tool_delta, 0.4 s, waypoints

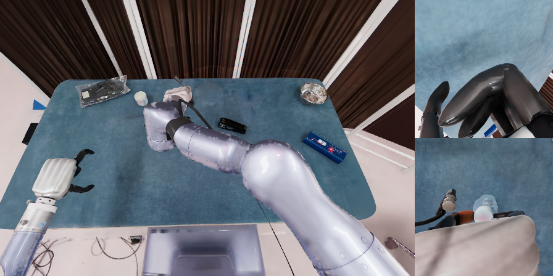R -98 536 378, -19 98 -8, -4 8 100, 30, tips 2 94 118, -10 121 148, -15 76 83, -32 81 78, -49 78 72. L -364 575 195, 43 80 41, 0 -46 89, 95, tips 10 70 139, 22 153 144, 24 81 83, 41 86 74, 58 82 68. Camera 725, 1 88 48, 100 -1 0

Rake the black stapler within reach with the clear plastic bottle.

R499500515500500500470t500500500i500500500
